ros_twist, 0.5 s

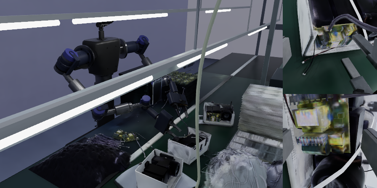R 710 -134 85, 92 -11 -37, 36 -5 93, 58. L 698 -41 177, 61 -52 -60, -39 -85 34, 71. Camera 1330 -1475 897, -53 78 -34, 83 56 0

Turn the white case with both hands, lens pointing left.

right_twist: {linear: {x: -0.105, y: -0.092, z: 0.052}, angular: {x: 1.04, y: 0.02, z: -0.36}}
right_gripper: {position: 0.058}
left_twist: {linear: {x: 0.000, y: 0.000, z: 0.000}, angular: {x: 0.00, y: 0.00, z: 0.00}}
left_gripper: {position: 0.071}
